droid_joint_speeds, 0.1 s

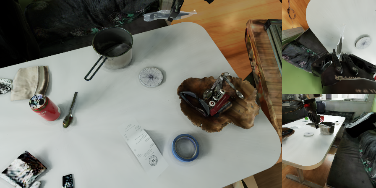R joints -11 14 -1 -132 2 161 -4, 572 -117 154, 22 -5 -97, 16 99 -1, 21. Camera 640 525 680, 4 -46 -89, -100 -8 -1

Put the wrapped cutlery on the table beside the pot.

[-0.27, 0.05, 0.18, -0.35, 0.40, 0.54, -0.44, 1.00]
